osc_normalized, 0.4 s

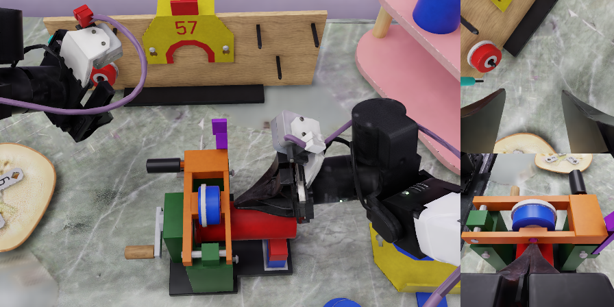R 252 -21 164, -4 99 -16, 100 4 0, 0. L 420 206 168, 60 -49 -63, -75 -62 -22, 67. Camera 5 -10 706, 51 1 -86, 1 -100 -1

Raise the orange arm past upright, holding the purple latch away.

[0.000, 0.000, 0.000, 0.000, 0.000, 0.000, 1.00, -0.259, -0.145, 0.074, -0.123, 0.153, -0.375, -0.55]
